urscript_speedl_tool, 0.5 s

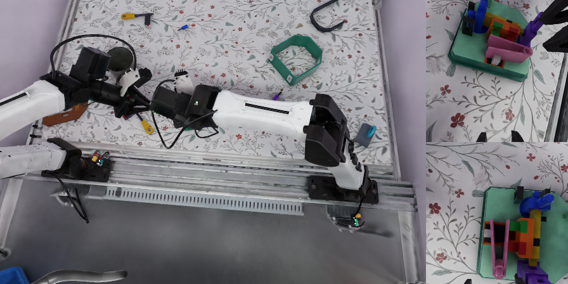R -66 747 341, -15 86 49, 96 1 27, 32. L -191 754 358, 73 68 6, 33 -28 -90, 18. Camera 854, 0 95 31, 100 -1 0

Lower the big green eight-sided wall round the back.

speedl(in_tool([0.067, 0.093, 0.036, -0.05, -0.12, -0.10]), a=5) # right
rq_move(164) # right
speedl(in_tool([0.000, 0.000, 0.000, 0.00, 0.00, 0.00]), a=5) # left
rq_move(206) # left
